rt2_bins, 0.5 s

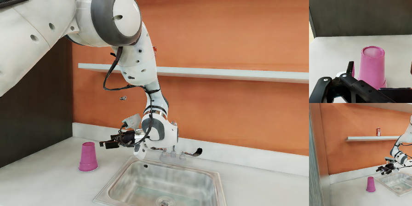R 539 50 152, 1 97 -23, 100 -1 0, 87. Camera -95 -344 450, 96 25 -15, 26 -96 6

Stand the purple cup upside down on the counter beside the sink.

0 128 128 128 128 128 128 0
